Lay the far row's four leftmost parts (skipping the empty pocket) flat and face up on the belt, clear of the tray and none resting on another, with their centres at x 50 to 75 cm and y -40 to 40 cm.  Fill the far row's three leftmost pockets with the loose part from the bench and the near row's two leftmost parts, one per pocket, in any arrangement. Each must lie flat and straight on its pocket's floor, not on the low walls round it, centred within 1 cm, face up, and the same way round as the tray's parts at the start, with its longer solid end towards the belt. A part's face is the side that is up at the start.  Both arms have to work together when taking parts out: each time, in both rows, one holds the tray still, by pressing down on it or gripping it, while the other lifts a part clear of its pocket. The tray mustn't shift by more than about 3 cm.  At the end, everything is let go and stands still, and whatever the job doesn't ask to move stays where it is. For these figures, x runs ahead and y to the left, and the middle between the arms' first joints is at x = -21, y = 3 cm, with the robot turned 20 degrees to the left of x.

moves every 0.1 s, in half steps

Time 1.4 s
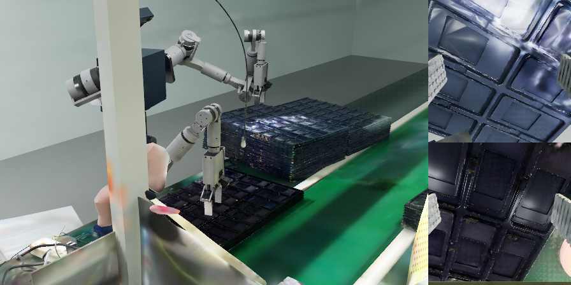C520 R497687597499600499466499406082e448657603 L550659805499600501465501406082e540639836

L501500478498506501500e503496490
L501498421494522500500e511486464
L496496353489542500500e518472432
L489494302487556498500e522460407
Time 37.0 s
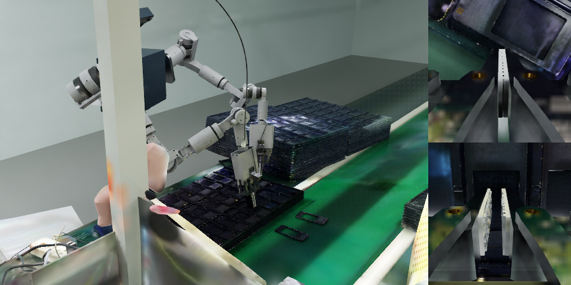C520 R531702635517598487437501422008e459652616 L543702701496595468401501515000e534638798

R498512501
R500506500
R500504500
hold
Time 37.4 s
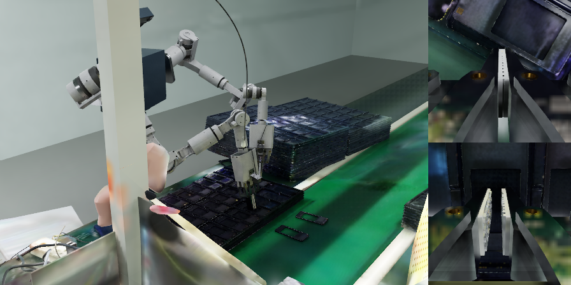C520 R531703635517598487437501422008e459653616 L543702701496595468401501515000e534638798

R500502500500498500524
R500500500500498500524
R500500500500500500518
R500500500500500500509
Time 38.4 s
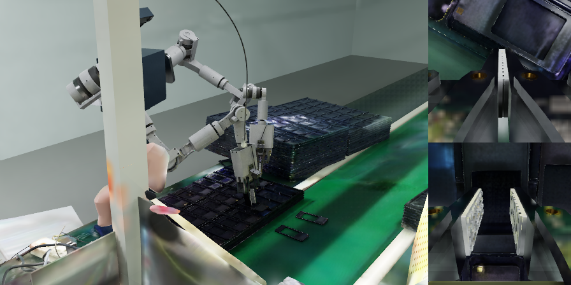C520 R530699636516598488439500421022e460651616 L543702702496595468401501515000e534638798

R502462499499500498509
R504490499499500498509
R500500500500500500509
R500500500500500500509
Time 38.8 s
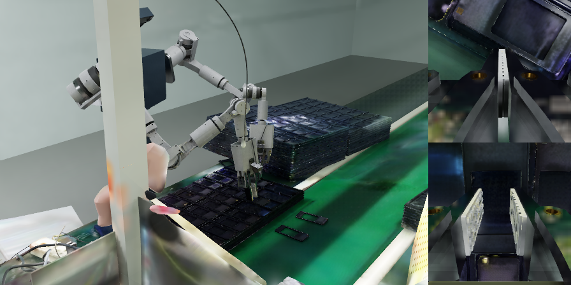C520 R531694636517598488439501421022e462649616 L543702702496595468401501515000e534638798

R500500500500500500509
R500500500500500500509
R507500489500500500510e503496497
R524504462499500503510e505486485
R544510427499500503510e511474473
R555510399498502501510e510466462
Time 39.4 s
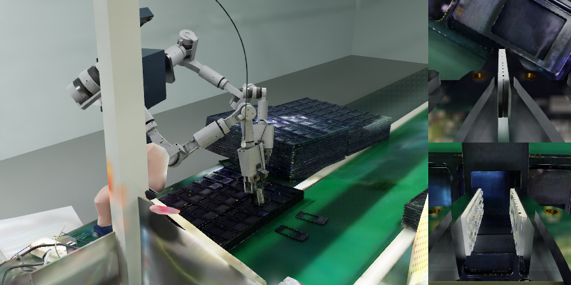C520 R538696625516598487439499421022e464645612 L543702702496595468401501515000e534638798

R556510382500502500510e511462460
R550506374500504500509e511458460
R539504382501506502510e511458464
R526502406500504500510e509466471
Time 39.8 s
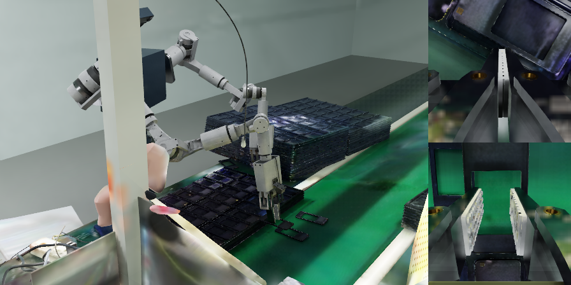C520 R547697603515598487437499422022e466638605 L543702702496595468401501515000e534638798

R515500441499502498510e502480482
R505500477500500500510e502492493
R501500496501500502510
R500500500500500500510
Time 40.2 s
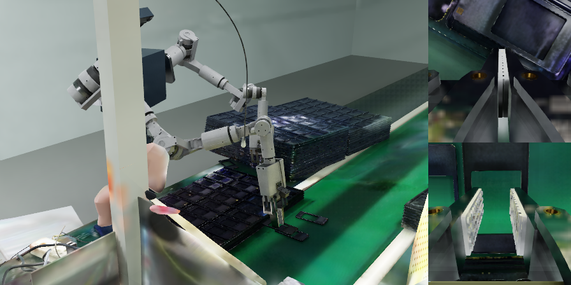C520 R549697594516598486436499423022e466635602 L543702702496595468401501515000e534638798

R501500502500500500510
R500500500500500500510
R500500500500500500510
R500502500500500500510
R500500500500500500510
R500500500500500500510
R500512500500500500510
R500524500500500500510
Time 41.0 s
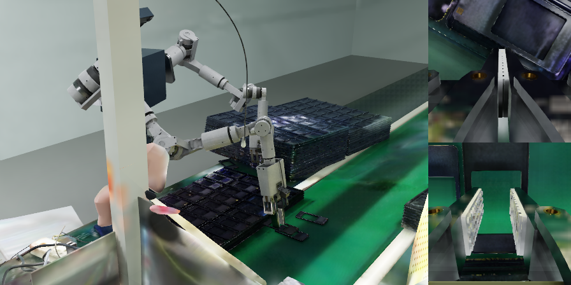C520 R550697594516598486436500423022e466635602 L543702702496595468401501515000e534638798

R498528501500500500509
R498528501500500500510
R498520501500500500510
R498520501500500500510
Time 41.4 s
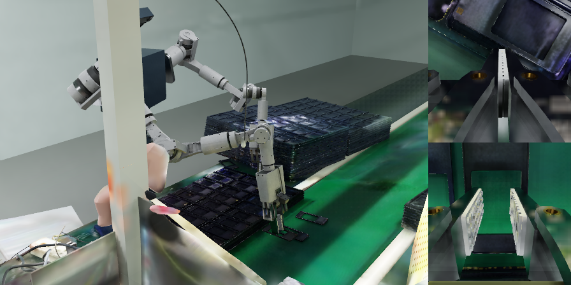C520 R549703594517598486436500423022e465638603 L543702702496595468401501515000e534638798

R500526500500500500510
R500528500500500500510
R498528501500500500510
R498522501501500502510
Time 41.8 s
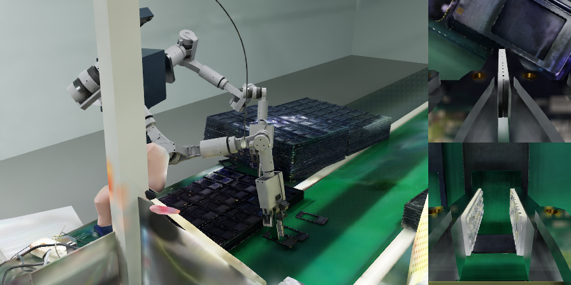C520 R549709594516598486436500423022e464640604 L543702702496595468401501515000e534638798

R500514500501500502510
R498514501500500500510
R498508501500498500496
R500502500
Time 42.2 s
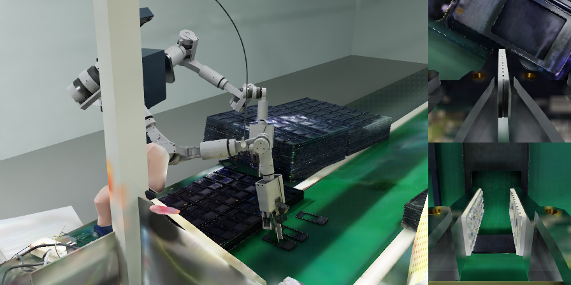C520 R549711594516598486437500423021e464640604 L543702702496595468401501515000e534638798

hold
hold
hold
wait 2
R500488500500500500491
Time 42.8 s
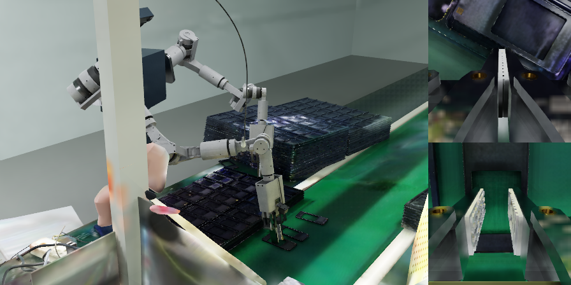C520 R549711594516598486437499423018e464640604 L543702702496595468401501515000e534638798

R500478500500500500491
R502438499499502498494
R502402499
R503436497
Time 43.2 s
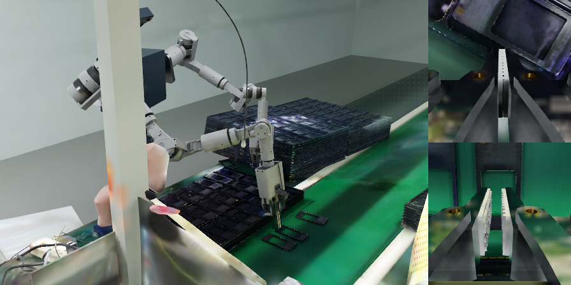C520 R548700596515598486437499422008e466637603 L543702702496595468401501515000e534638798

R503484497
hold
hold
hold
R498500505e500502500
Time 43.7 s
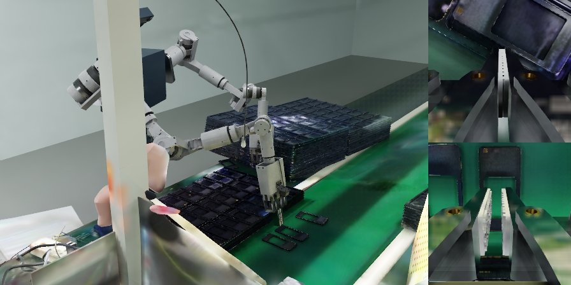C520 R549696595517598486437500423008e466636602 L543702702496595468401501515000e534638798

R488498519e494510502
R474496535e488520502
R462496550501498502500e482530504
R452496562e477536508
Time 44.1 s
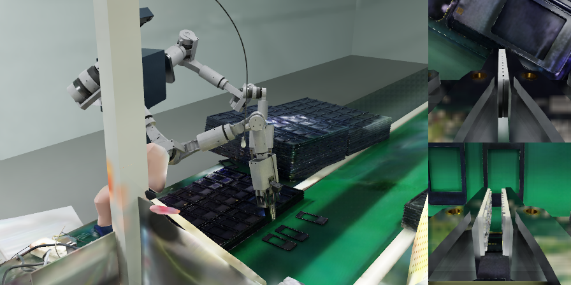C520 R543695603516598486437499423008e463640602 L543702702496595468401501515000e534638798

R443494565e473540508
R434494566e469542509
R429496564e469542509
R431496557e469538509
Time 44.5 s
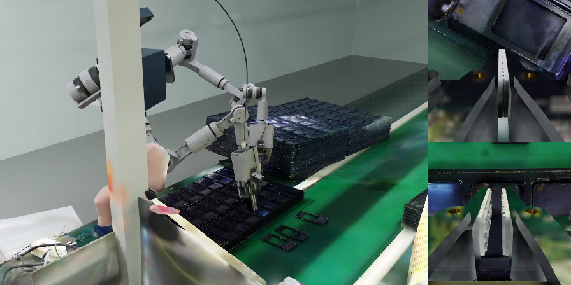C520 R528694617516598486437499423008e457648604 L543702702496595468401501515000e534638798

R440498545e473532508
R453496534e479522506
R471498519e486514503
R489500506e494506500
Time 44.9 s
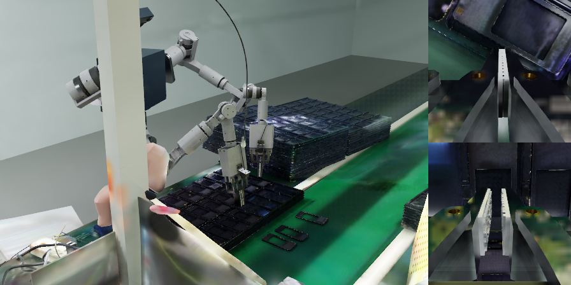C520 R520693623516598486437499422008e454653606 L543702702496595468401501515000e534638798

hold
hold
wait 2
R502512499
R506524498
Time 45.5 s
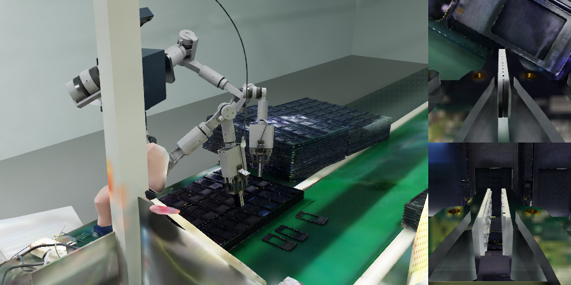C520 R520695623516598487437500422008e453653606 L543702702496595468401501515000e534638798

R504528499499500498500
R504526499
R504526499
R504520499
